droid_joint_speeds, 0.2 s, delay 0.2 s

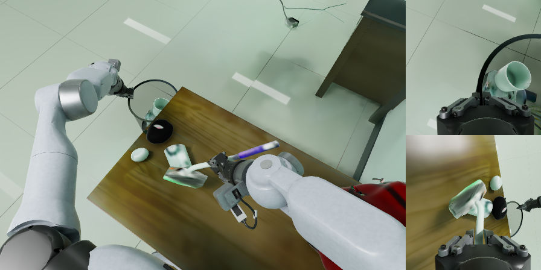R joints -108 -68 79 117 28 2 -24, 383 103 241, 16 56 -81, 21 79 58, 19. L joints 157 46 -41 -35 -158 30 14, 567 643 -73, 33 8 -94, 41 -91 7, 5. Camera 132 -36 980, 38 25 -89, 55 -83 0

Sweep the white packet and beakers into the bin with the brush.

[-0.19, -0.07, -0.10, -0.05, -0.33, -0.01, 0.22, 1.00, 0.00, 0.00, 0.00, 0.00, 0.00, 0.00, 0.00, 1.00]
